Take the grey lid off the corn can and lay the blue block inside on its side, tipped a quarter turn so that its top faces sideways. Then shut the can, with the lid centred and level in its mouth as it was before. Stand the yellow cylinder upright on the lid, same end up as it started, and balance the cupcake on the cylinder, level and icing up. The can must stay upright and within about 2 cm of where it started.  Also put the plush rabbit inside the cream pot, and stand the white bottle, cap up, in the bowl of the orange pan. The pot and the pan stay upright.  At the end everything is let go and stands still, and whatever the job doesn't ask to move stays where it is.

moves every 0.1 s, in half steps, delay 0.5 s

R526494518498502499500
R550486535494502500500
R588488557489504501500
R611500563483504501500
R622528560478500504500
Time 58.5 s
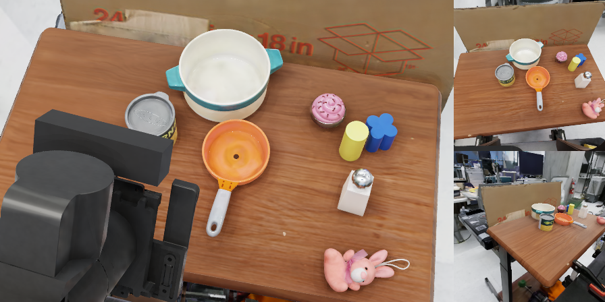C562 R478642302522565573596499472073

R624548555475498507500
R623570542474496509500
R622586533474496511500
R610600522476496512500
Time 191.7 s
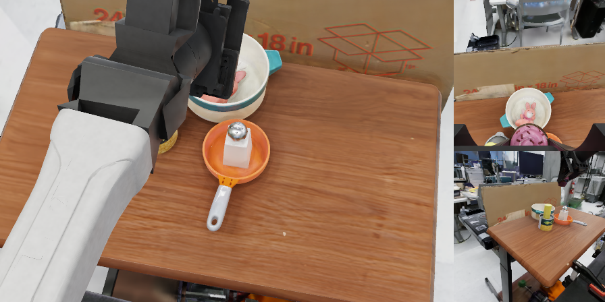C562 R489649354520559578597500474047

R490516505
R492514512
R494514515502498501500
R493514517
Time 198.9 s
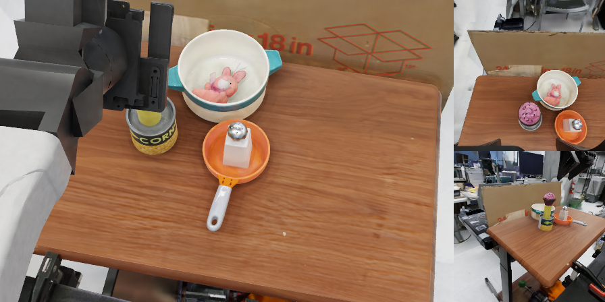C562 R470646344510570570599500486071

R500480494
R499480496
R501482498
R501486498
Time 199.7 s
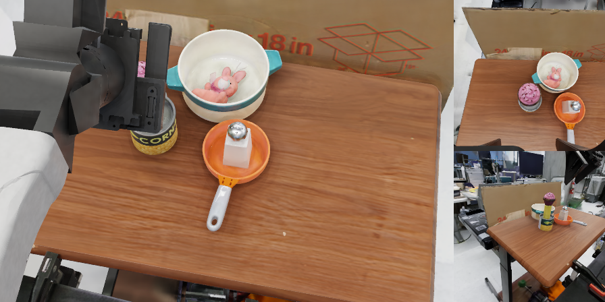C562 R469647339509575565599500486071

R499504502
R501504502
R501504502
R499504502
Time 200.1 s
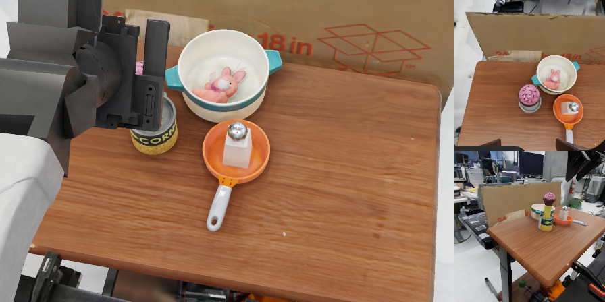C562 R469645339509574566599500486071

R499504502
R499504502
R501504502
R501504502
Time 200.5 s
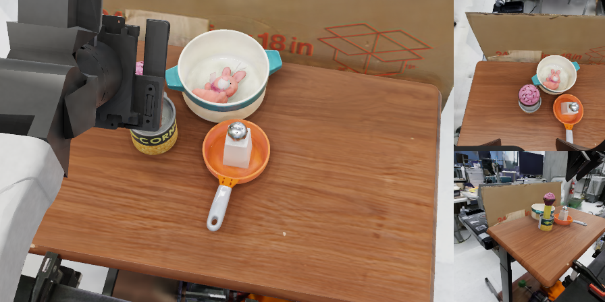C562 R469645339509574566599500486071

hold
hold
hold
R500504500
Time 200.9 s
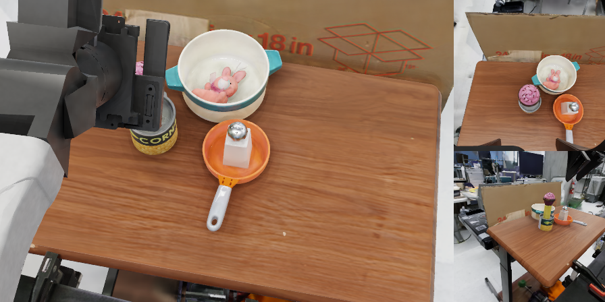C562 R469645339509574566599500486071

R500504500
R500504500
R500504500
R500504500
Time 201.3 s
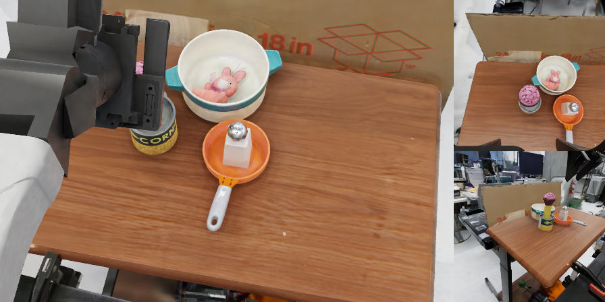C562 R469645339509574567599500486071

hold
R500504500
R500504500
hold
R500504500
R500504500
done
